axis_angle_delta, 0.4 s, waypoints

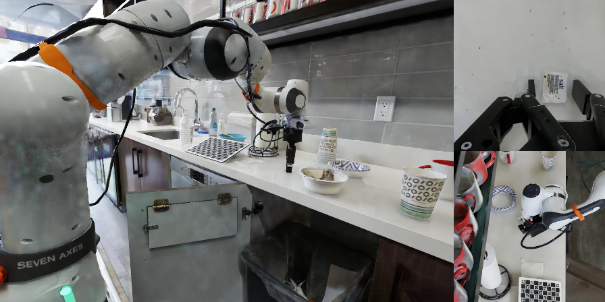R 769 68 11, -2 0 -100, 82 57 -1, 48. Camera -3 -422 269, 64 73 -21, 76 -65 3

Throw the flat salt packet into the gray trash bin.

position: 0.0 0.0 -0.4; rotation: 0.05 -0.97 -0.24 0.7; gripper: 4.8
